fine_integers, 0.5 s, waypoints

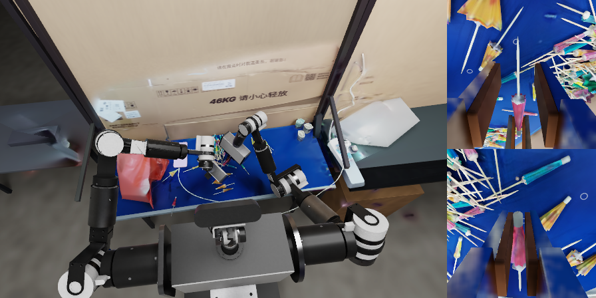R 482 -51 94, 10 22 -97, -75 -63 -22, 7. L 428 10 102, 39 -14 -91, 74 63 23, 21. Camera -160 13 1218, 53 -3 -85, -11 -99 -3
48225,-5119,9418,-26323,12080,16,703,42836,1017,10153,11949,24374,707,2118

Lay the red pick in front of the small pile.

48974,-9926,9930,-28881,6919,806,427,39211,7538,9448,11230,25238,719,2130
